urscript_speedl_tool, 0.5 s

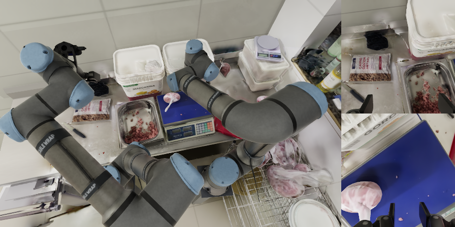R 96 866 661, 0 100 0, 93 0 -37, 36. L -364 606 509, -5 88 47, 100 2 8, 88. Camera 1122, -1 87 50, 100 1 0

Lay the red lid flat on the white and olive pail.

speedl(in_tool([0.077, 0.244, 0.147, 0.00, 0.00, 0.00]), a=5) # right
rq_move(152) # right
speedl(in_tool([0.000, 0.000, 0.000, 0.00, 0.00, 0.00]), a=5) # left
rq_move(0) # left
